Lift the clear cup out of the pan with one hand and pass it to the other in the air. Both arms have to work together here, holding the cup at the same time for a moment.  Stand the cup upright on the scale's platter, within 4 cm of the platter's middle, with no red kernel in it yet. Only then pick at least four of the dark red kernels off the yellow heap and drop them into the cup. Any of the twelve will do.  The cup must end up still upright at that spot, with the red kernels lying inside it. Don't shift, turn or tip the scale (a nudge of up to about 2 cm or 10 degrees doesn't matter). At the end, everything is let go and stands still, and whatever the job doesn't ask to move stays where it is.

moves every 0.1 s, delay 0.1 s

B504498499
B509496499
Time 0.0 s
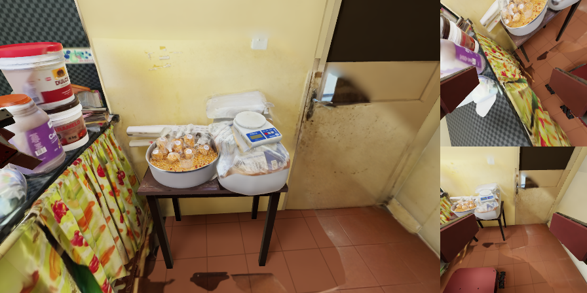C534 R624545285499537593600501501092e693554212 L396562341499583556579535449092e329538294 E500534

B514495500
B517493500
B518493500
B518492500
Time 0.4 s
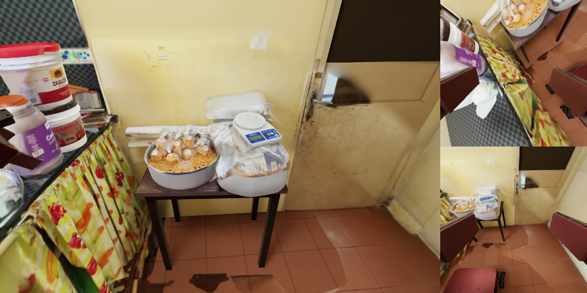C534 R622545285500537593600501500092e691554211 L395561341500583556579535449092e328538294 E500534

B518492500
B518492500
B518492500
B518492500
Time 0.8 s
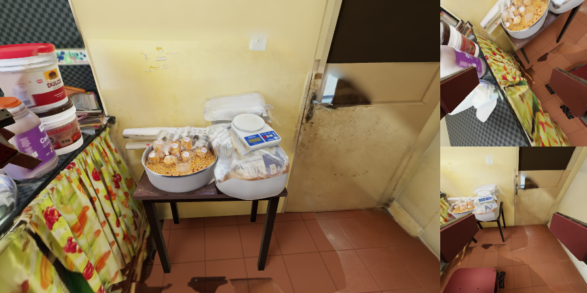C533 R622548287500537593600501500092e691557213 L395564343500583556579535449092e327541296 E500534

B519492500
B519493500
B519493500
B518493500
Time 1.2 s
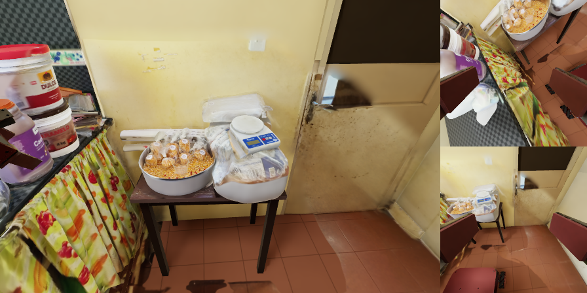C533 R626545287500537593600501500092e694554213 L399561344500583556579535449092e331538297 E500534

B518492500
B518492500
B518492500
B518492500
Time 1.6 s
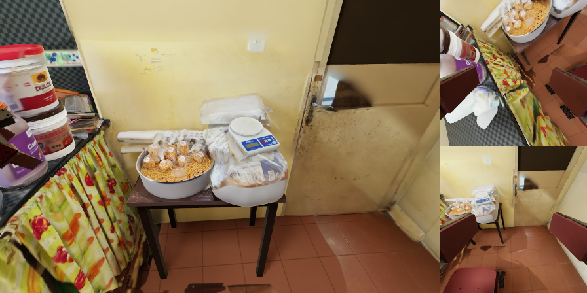C533 R624547286499537593600501500092e692556212 L396563341499583556579535449092e329540294 E500534

B518492500
B518492500
B519492500
B519493500
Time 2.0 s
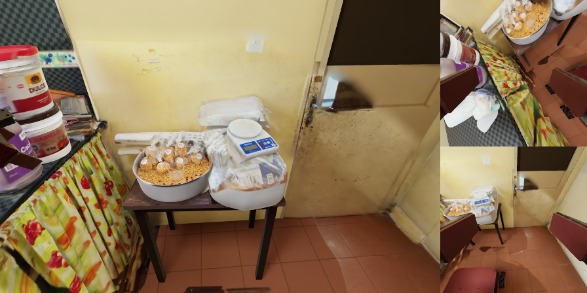C534 R626545282499537593600501501092e695554209 L398562336499583556579535450092e331538289 E500534

B519493500
B518493500
B518492500
B518492500
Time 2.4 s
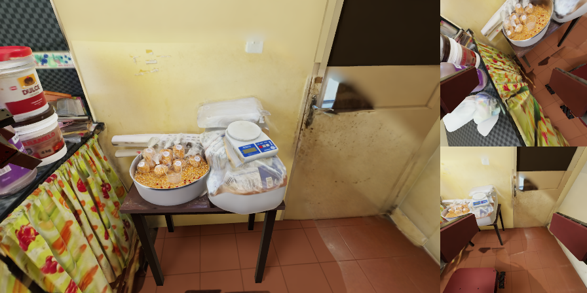C533 R622547286500537593600501500092e690556213 L395563343500583556579535449092e327540296 E500534

B518492500
B518492500
B518492500
B518492500
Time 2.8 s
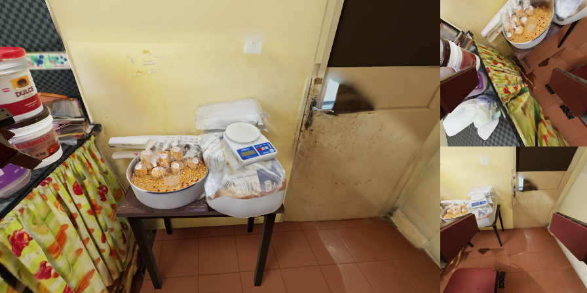C533 R624545285500537593600501500092e693555211 L397562341500583556579535449092e330538295 E500534

B518493500
B519493500
B519493500
B519492500
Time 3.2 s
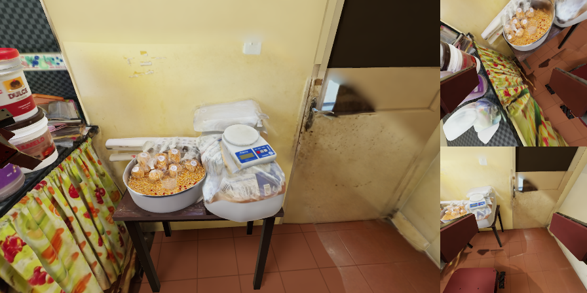C533 R623546286499537593600501500092e692555212 L396563342500583556579535449092e329539295 E500534

B518492500
B518492500
B518492500
B518492500
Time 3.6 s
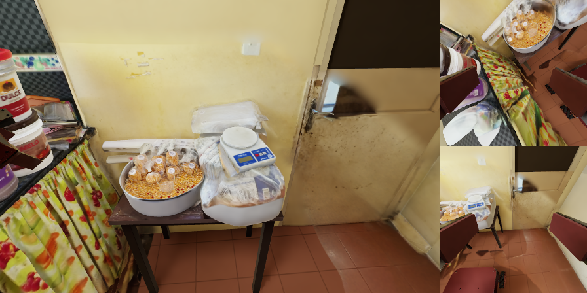C533 R617547283500537593600501499092e685556209 L391564342500583556578535448092e323540295 E500534

B518492500
B518492500
B518493500
B519493500
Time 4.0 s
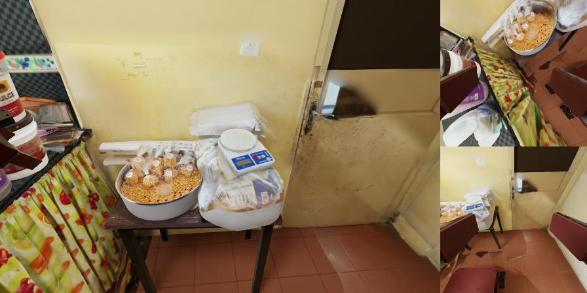C534 R621545289497537593600501503092e691554217 L392561340498583556580535451092e326538291 E500534

B519493500
B519492500
B518492500
B518492500
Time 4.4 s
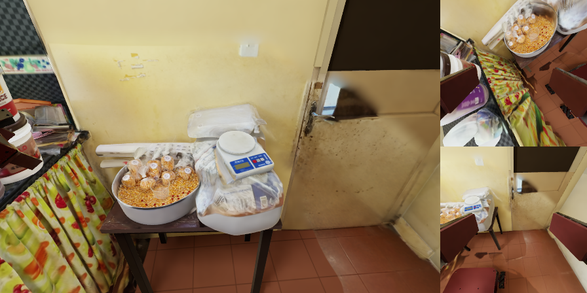C533 R623544285499537593600501501092e692554212 L396561340499583556579535450092e329537292 E500534

B518492500
B518492500
B518492500
B518492500
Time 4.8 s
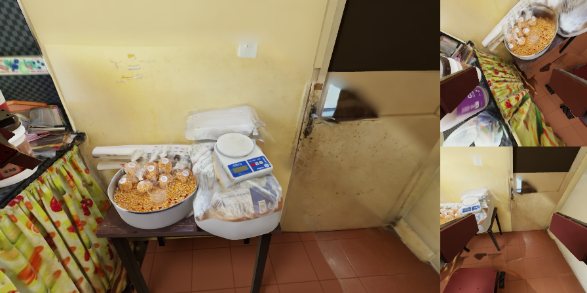C533 R623546285500537593600501500092e691556212 L396563343500583556579535449092e328539296 E500534

B518493500
B518493500
B519493500
B519492500
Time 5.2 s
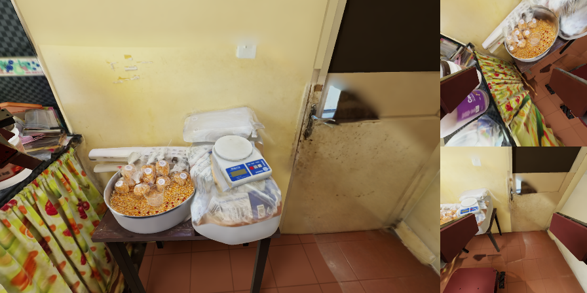C533 R623545289499537593600501501092e692554216 L396561344499583556579535450092e328537297 E500534

B519492500
B518492500
B518492500
B518492500
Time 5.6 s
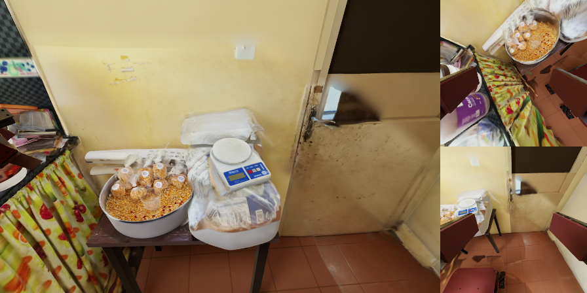C533 R624548284499537593600501500092e693557211 L397565340499583556579535449092e329541293 E500534

B514494500
B509496500
B505498500
hold
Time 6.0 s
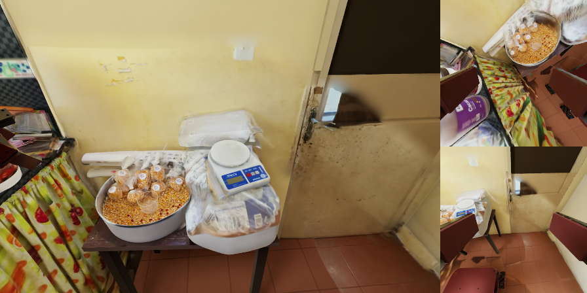C533 R626544289499537593600501501092e694553215 L398561344499583556579535450092e331537297 E500534

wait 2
R485504510500497500500 L503507505499497498500
R470508521500495500500 L507514509498494497500
R459511528500493500500 L510521512497491496500
R452513532500492500500 L512524515497490494500
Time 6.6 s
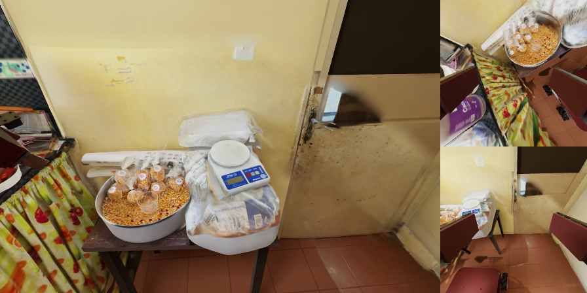C533 R616545294493536593600502507092e692545212 L400564346499584555584531455092e332538298 E500534

R451515534500492499500 L512526516496490494500
R451515534500491498500 L512528517496489494500
R451516533500491498500 L513528517496488494500
R451516533500491498500e424393525 L514528517496489494500
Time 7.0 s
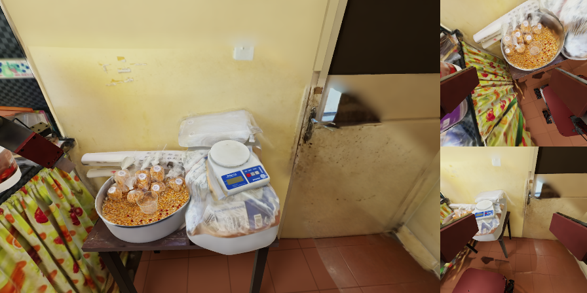C533 R595550309481534592598503519092e677513209 L405575353498587550593521468092e336542304 E500534

R450516533500491498500e417402554 L514528517496489494460
R450517533500491497500 L513528517496489494460
R448517533500490497500 L513528517496489494468
R448517533500490498500 L514528516497488494480
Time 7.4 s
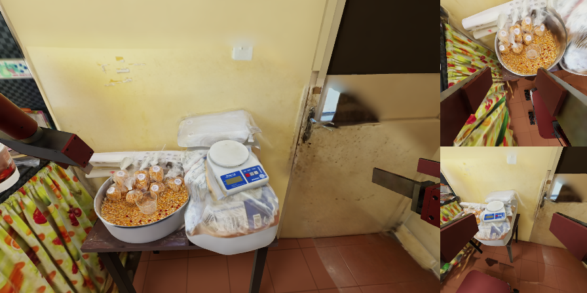C533 R572557318472533590596502529092e643479227 L409588358499589545598510483049e338548308 E500534

R448517531500491499500 L514527516497489494493
R447517530500491500500 L513527517496489493500
R447518529500491500500 L513528516496488493500
R447518529500491499500 L513530515496489494500
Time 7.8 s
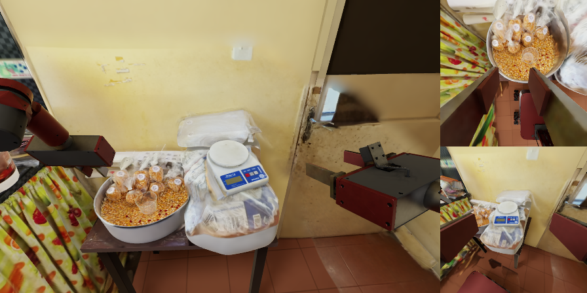C533 R547564333459533585590501544092e622475268 L415600366500592540600498503037e344555313 E500534

R446517527500491499500 L512530514496489494500
R446518526500491500500e474524552 L511531513496489494500
R446518524500491500500e476527549 L510532512496489494500
R445518523500491500500 L509533510496488494500
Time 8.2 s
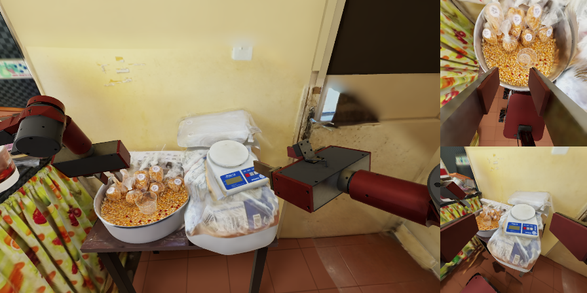C533 R527570344449532580584500554092e610483288 L419611371502594535598491518037e347561316 E500534

R444519522500491500500 L507533508496488493500
R444519521500492500500 L507534508496489493500
R444519520500492500500 L506533507498493496500
R444519519500491500500e475532529 L505531505499497498500
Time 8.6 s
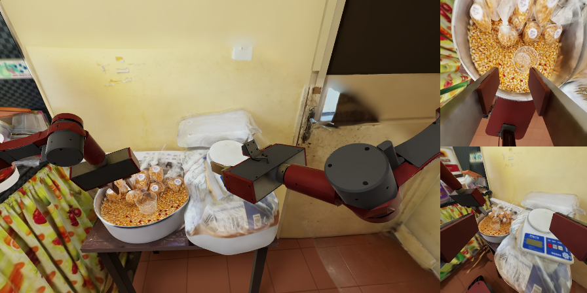C533 R502577353439531573577500564092e598494303 L422625375506595531592483535037e349569317 E500534

R445519519500491500500e476534527 L503525504
R445519520500491501500 L503520503
R453516516500493500500 L502510502
R462514513500494500500 L501503500
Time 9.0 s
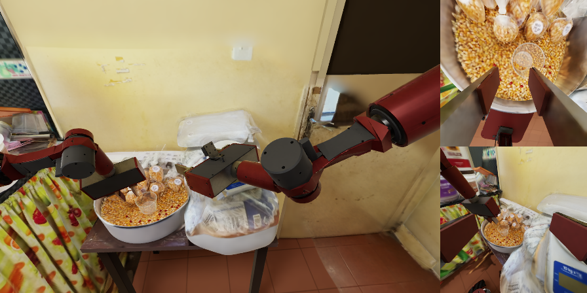C533 R477585363430531564567500574092e588507313 L423635377506595530591483536037e351574317 E500534

R479508506500497500500
R495503501
hold
hold
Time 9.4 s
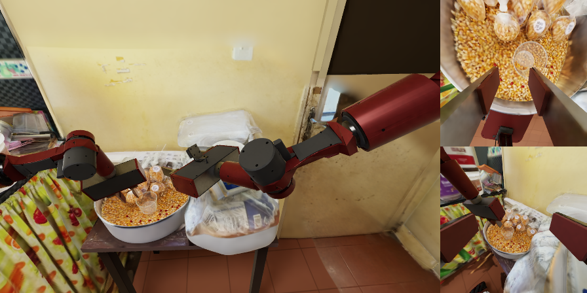C533 R472587364428531562565500576092e583511316 L423635377506595530591483536037e351575317 E500534

hold
L500510505
L500520510
L500525510
L501525509499500501500
L501525508
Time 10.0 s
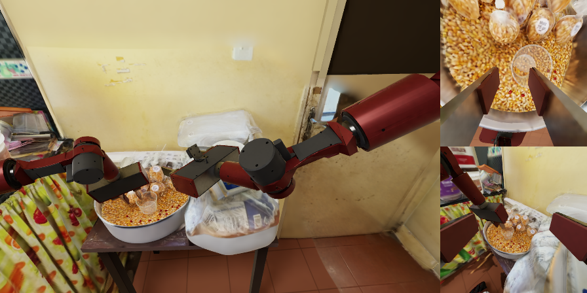C533 R471587364428531562565500576092e583511316 L423644381506595530591483537037e353579317 E500534

L502524507
L501520505
L501516504
L500508502500500500495
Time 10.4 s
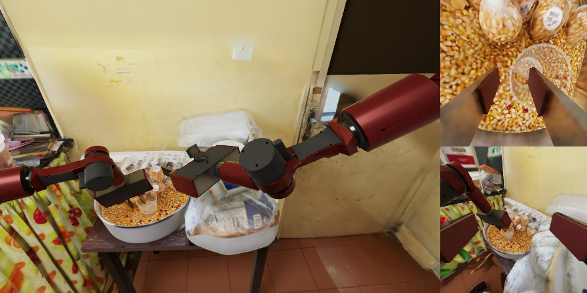C533 R472587364428531562565500576092e583511316 L424652384506595530591483537037e355582318 E500534

L500503500500500500495
L500501500500500500490
L500500500500500500490
L500500500500500500490
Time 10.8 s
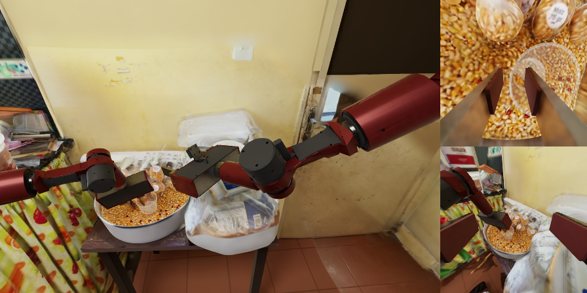C533 R472587364428531562565500576092e583511316 L424653384506595530591483537026e355583318 E500534

L500500500500500500490
L500500500500500500490
L500500500500500500492
L500500500500500500494
